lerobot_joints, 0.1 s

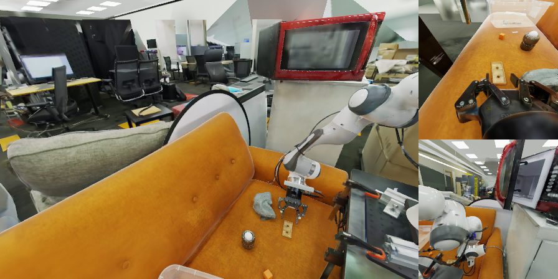R joints -58 94 21 -86 5 127 27, 354 -68 89, -16 82 -55, 99 17 -3, 61. Camera 318 593 884, 55 -67 -49, -79 -61 -4
{"j1.pos": -58.2, "j2.pos": 94.0, "j3.pos": 21.2, "j4.pos": -85.6, "j5.pos": 4.6, "j6.pos": 127.3, "j7.pos": 26.6, "grip.pos": 71}

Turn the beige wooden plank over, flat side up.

{"j1.pos": -57.3, "j2.pos": 95.9, "j3.pos": 20.9, "j4.pos": -83.6, "j5.pos": 4.6, "j6.pos": 128.8, "j7.pos": 25.1, "grip.pos": 71}
